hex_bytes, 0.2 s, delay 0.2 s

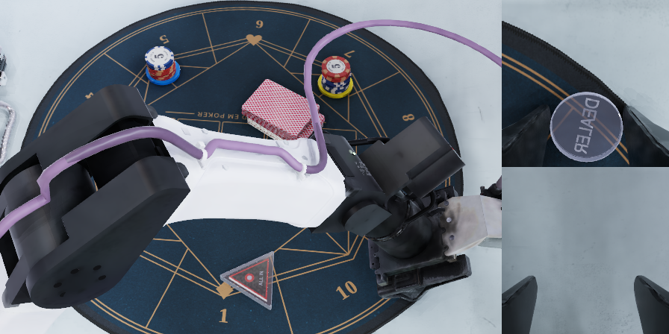R 387 593 386, 11 82 56, 98 0 -19, 67. L 190 713 333, 61 79 -1, -2 0 -100, 48. Camera 731, 0 83 56, 100 0 0

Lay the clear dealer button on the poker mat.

8008008008008008003528637B56E287A8787D3EBC
